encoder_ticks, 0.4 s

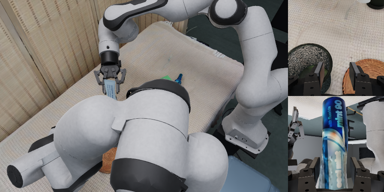R joints -25 51 58 -91 25 95 20, 469 125 271, -70 64 -31, -67 -74 0, 40. L joints 13 7 14 -139 -56 119 95, 451 319 145, 20 -69 -69, -96 -29 1, 35. Camera 24 422 986, 38 -42 -83, -74 -67 1
1763,2632,2703,1008,2336,3126,2271,40,2198,2130,2208,468,1408,3397,3133,35

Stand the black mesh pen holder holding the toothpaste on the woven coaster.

1763,2632,2703,1008,2336,3126,2271,0,2203,2128,2203,468,1397,3393,3145,36
